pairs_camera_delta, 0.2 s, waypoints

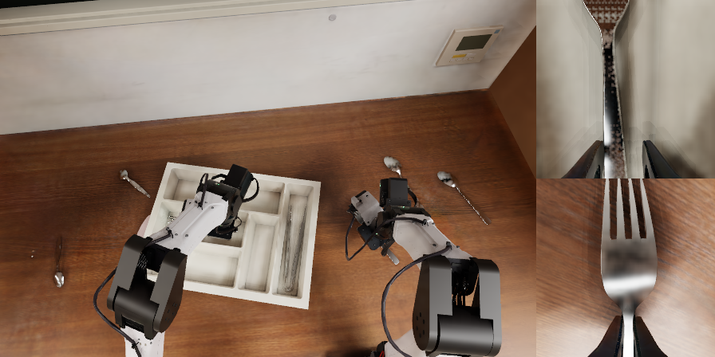R 275 139 935, 2 23 97, 83 -55 11, 7. L -132 123 946, -21 32 92, 15 -92 35, 25. Camera 917, -2 -45 -89

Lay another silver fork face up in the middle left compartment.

R: position x=+2 y=+9 z=+2 rotation rx=-1.5 ry=+0.7 rz=+0.2 grip=-4 | L: position x=+0 y=+0 z=+0 grip=-1
